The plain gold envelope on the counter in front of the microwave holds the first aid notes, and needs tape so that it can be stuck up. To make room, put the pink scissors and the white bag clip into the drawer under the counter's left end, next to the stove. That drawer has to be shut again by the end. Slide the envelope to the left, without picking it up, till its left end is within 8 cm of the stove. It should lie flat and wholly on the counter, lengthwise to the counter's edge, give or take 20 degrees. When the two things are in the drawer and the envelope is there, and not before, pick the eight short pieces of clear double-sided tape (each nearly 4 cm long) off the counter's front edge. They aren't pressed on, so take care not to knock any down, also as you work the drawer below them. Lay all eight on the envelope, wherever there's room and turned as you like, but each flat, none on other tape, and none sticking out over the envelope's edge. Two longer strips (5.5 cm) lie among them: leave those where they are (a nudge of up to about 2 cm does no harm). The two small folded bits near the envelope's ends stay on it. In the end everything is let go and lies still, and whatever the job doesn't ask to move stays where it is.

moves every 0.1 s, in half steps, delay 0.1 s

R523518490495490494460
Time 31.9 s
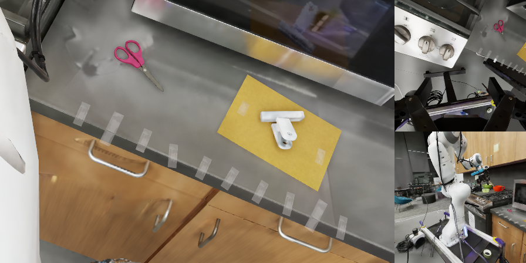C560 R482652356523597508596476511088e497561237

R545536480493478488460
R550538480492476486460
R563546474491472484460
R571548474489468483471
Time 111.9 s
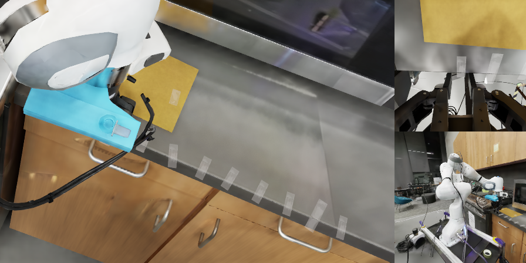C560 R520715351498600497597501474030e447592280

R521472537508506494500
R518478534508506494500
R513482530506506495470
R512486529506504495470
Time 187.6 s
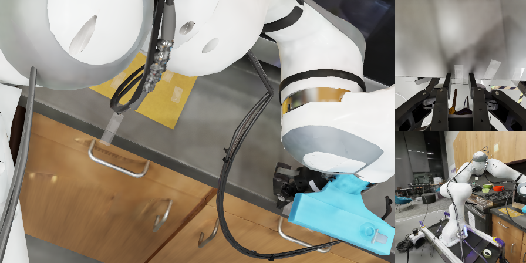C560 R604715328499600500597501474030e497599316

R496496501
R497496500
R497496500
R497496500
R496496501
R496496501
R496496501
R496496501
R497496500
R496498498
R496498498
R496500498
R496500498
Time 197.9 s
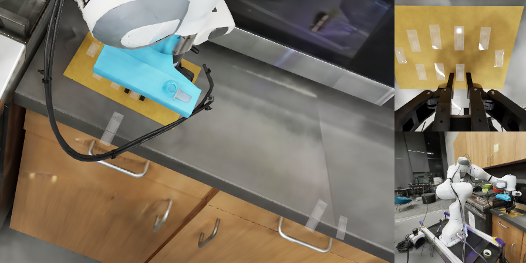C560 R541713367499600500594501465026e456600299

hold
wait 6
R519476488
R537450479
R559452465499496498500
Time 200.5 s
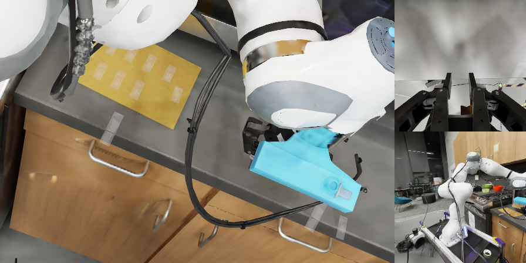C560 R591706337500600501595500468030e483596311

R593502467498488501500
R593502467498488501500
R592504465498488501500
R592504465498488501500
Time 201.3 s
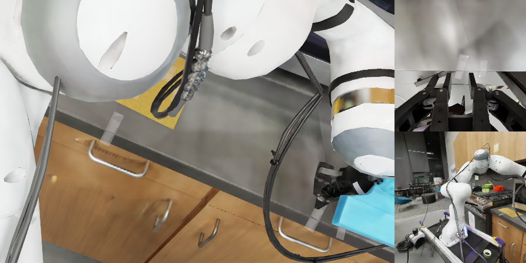C560 R617705325500600503596501471030e505597315

R543528484493492500500
R536534488491492502500
R533536487491492502500
R535536486493492500500
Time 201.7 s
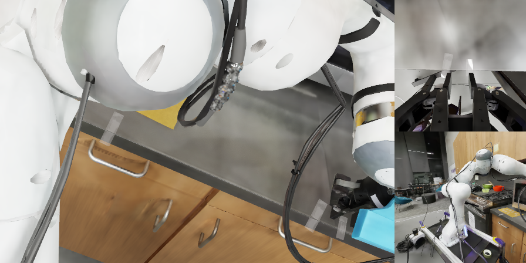C560 R623706322500600503596501472030e511598315

R529532488493492500500
R522534493494494502500
R516536498496494501500
R513538500496494501500
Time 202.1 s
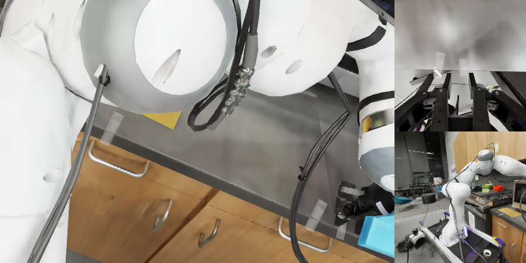C560 R625708320500600502596501472030e513600315

R511538502496494501500
R514536502496494501500
R514534502496494498500
R516532501496494498500
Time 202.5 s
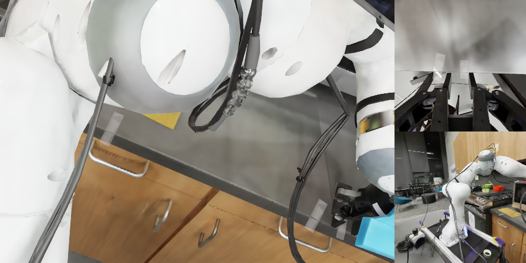C560 R625710321499600501596502473030e514601316

R514528499496494498500
R514526499496494498500
R516524501
R516524501
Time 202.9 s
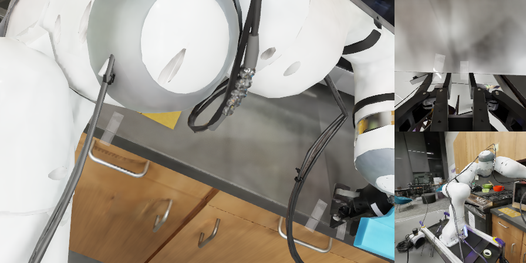C560 R625711321499600501596502473030e514602316

R516524501
R514522499
R512516496
R509508498
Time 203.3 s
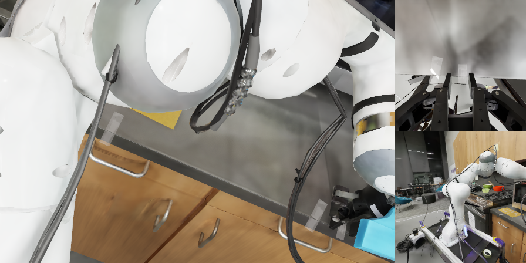C560 R626714321499600500597501475030e515604317

R504500499
R501496502
R498494501
R498496501
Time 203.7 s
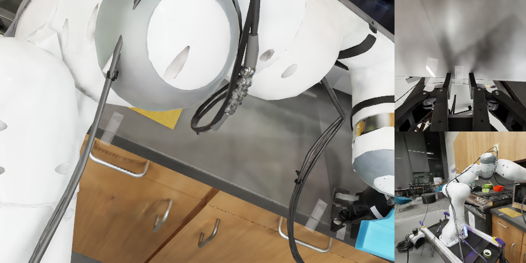C560 R627715321500600499597500475030e516605318

R496496501
R496496501
R496496501
R496496501
R496496501
R496496501
R496496501
R496496501
R496498498
R496500498
R496500495
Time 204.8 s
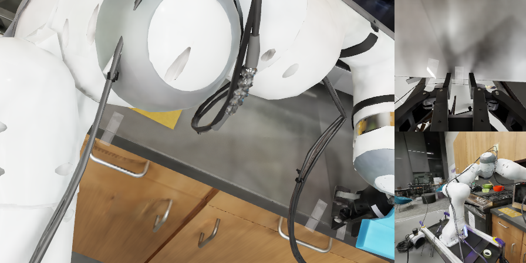C560 R627714321500600500597500475030e516605318

R498500497
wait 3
R500504500
R499512498
R499518498
R500522500
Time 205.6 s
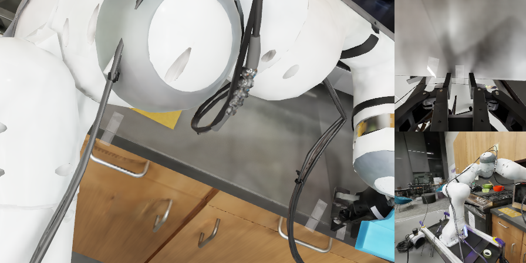C560 R627714320499600500597501475030e516605318

R500524503
R502524503
R502518503500500500469
R502516503500500500469
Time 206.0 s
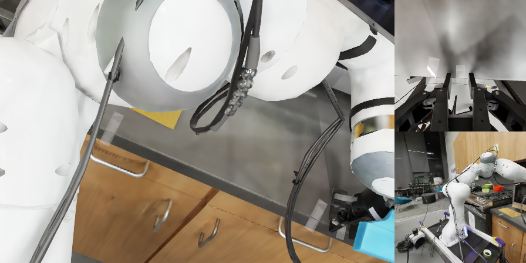C560 R626715320499600500597501475029e516605318

R501516502500500500473
R503518500500500500483
R503518500500500500487
R503518500500500500487
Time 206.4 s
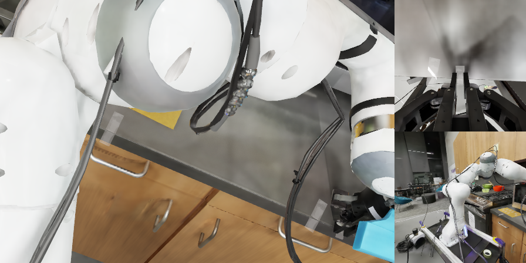C560 R626715321499600500597501475013e515604318

R503516500500500500487
R503516500
R500500500
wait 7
R493476523
R484452545
R460448560
R436450568500504503490
R422458562498506504490
R408472547496508505490
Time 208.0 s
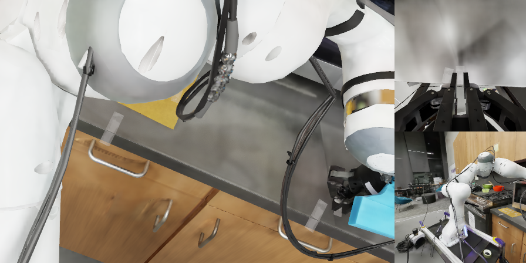C560 R621709331501600502597499476013e508602317

R402482537496508505490
R400488531496510505490
R426490519495508504490
R427488520497508502490
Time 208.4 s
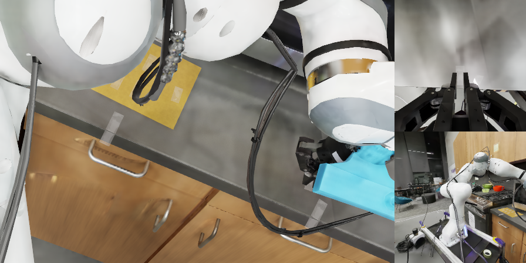C560 R609708337500600501597500475013e499600317

R427488523497508502490
R417486530498508501490
R435486524498508501490
R433486528497508500490
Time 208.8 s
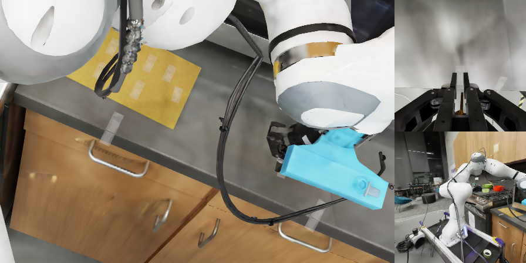C560 R598708341499600501596501473013e490599315

R432488529499508498490
R423486534499510498490
R439486529499508498490
R436486531499508498490
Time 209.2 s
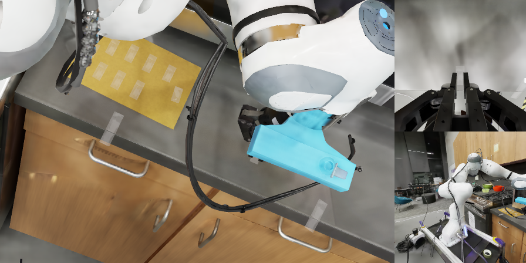C560 R586708347499600500596501471013e481598312

R434486532500508497490
R425486537500510497490
R440486530502508499490
R437486533502508499490
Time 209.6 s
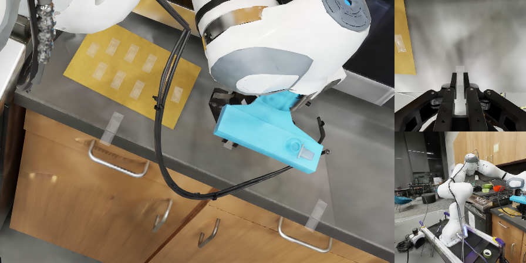C560 R576708351499600499595501470013e475597309

R434486535502508499490
R426486541502510499490
R441484535502508499490
R438488537502508499490
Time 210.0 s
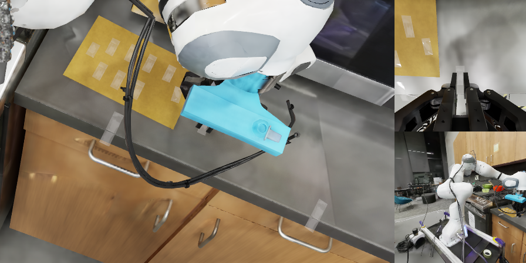C560 R566708355499600499595501469013e468597306

R439490536502510499490
R438492537502510499490
R451490532502508499490
R459496529502508499490
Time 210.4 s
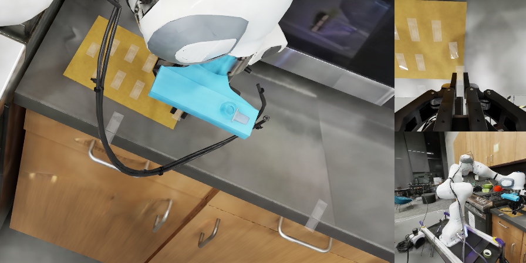C560 R556709360499600499595501467013e463597303

R470500523503506498490
R474504522503506498490
R479506521500506497490e483514498
R485504519500506497490e484514499
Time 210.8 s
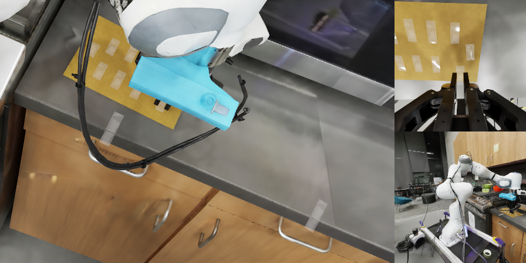C560 R551709362498600500594502467013e460597301

R494508515499506496490
R501512512499506496490
R506514511498504494490
R509514508498504494490
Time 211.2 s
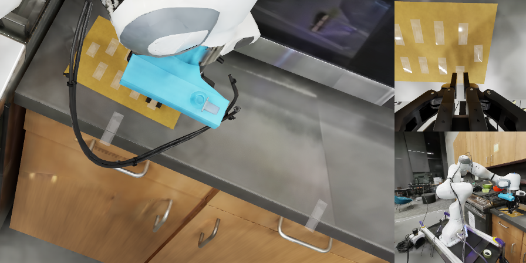C560 R548711363497600501594503466013e459597301

R512514509498504494490
R512512509499504496490
R514510509499504496490
R514506509499504496490
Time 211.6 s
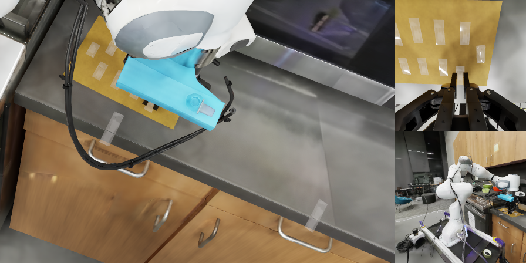C560 R547713363497600500594503466013e459598301

R514504509499504496490
R513502510499504496490
R513502510499504496490
R513502510499504496490
R511502512
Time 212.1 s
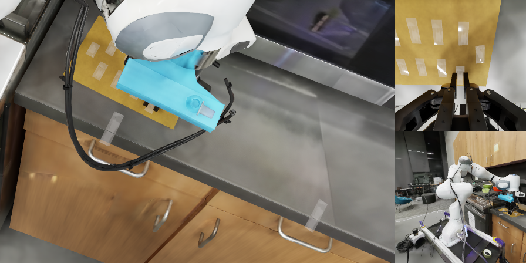C560 R548713363498600500594502466013e459599302

R508500511
R506500511
R503498508
R500500503
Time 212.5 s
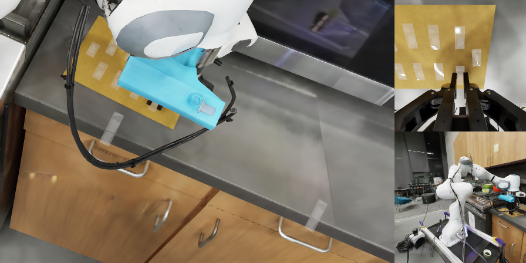C560 R550713364500600500593500464013e459600302

hold
hold
hold
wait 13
R500498500500500500517
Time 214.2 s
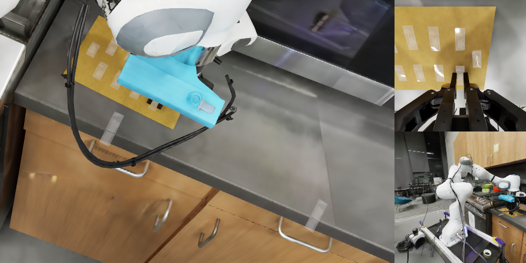C560 R549713365499600500593500464013e459600303

R500498500500500500517
R500498500500500500517
R500498500500500500509
hold
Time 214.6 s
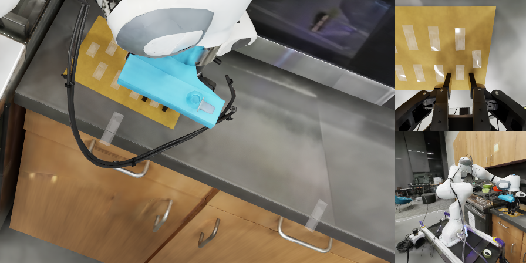C560 R549713365499600500593501464030e459600303

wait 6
R508464494
R514430489
R543408474500496500540
R564400462501494502540
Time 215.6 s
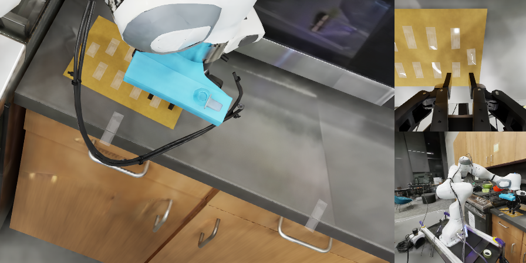C560 R552709364500600500593500464032e459599302

R574422456501492502540
R573444457501490504540
R563464464500490503536
R552476473500490503526
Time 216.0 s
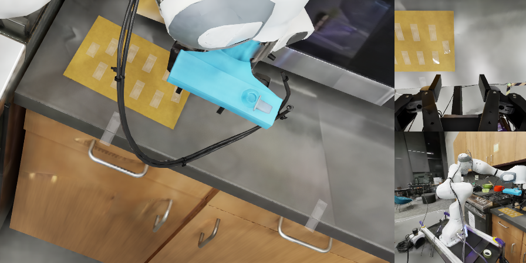C560 R565696357500600501594500465071e464594301

R530484487498490501516
R524486492498490501507
R520484497498490501500
R522482499500490500500
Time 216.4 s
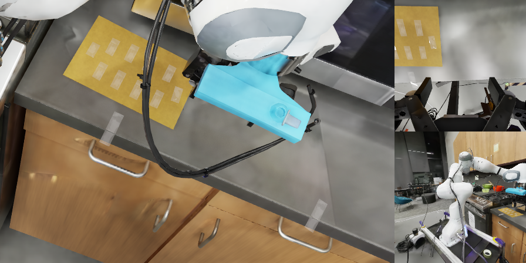C560 R569695354500600500594501466088e467592302

R523482500500490500500
R520482500500490500500
R518484501498492501500
R518484501498492501500
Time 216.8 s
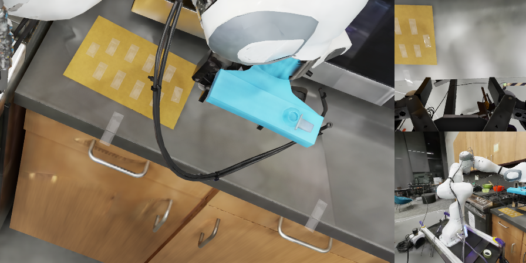C560 R573693352500600500594500467088e469592302

R518484501500492500500
R514486505500492500500
R508488507500492500500
R503490508500492500500
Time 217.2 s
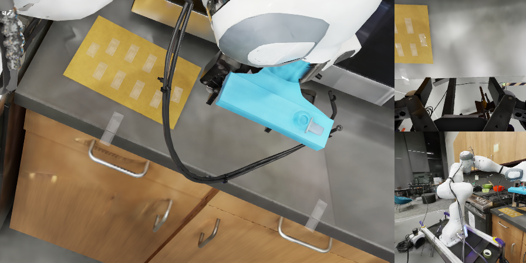C560 R575692351500600501594500467088e470591303

R502492509498492501500
R502492509498492501500
R502492509500494500500
R502496506
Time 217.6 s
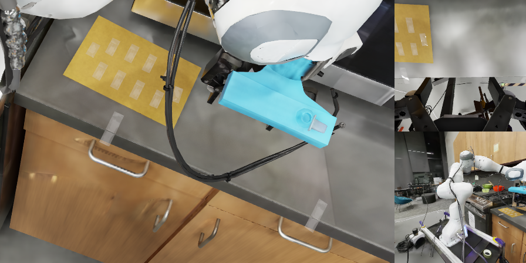C560 R575691352500600500595500469088e471591303

hold
hold
hold
hold
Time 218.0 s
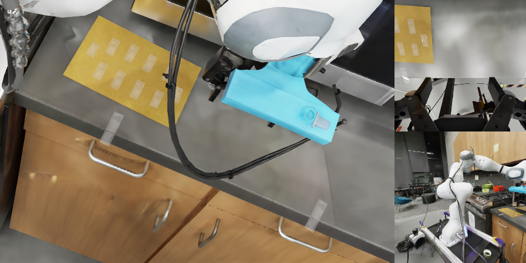C560 R575691352500600500596501470088e471591303

hold
hold
hold
hold
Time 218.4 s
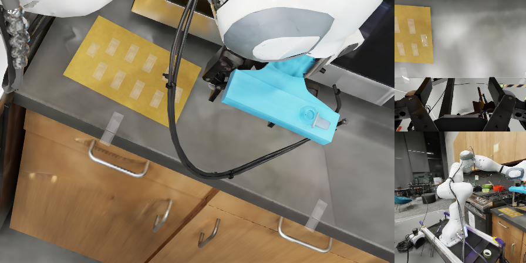C560 R575691352500600500596501470088e471591303

hold
hold
hold
hold
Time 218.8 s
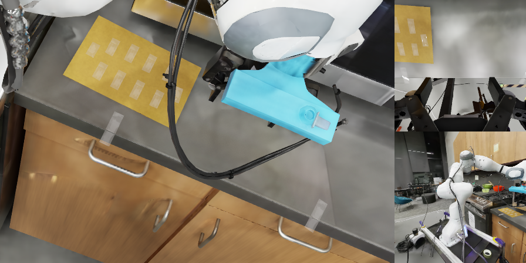C560 R575691352500600500596501470088e471591303

hold
hold
hold
hold
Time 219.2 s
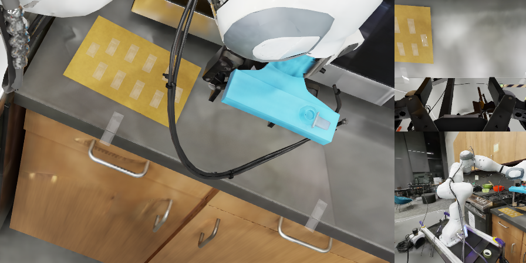C560 R575691352500600500596501470088e471591303

done
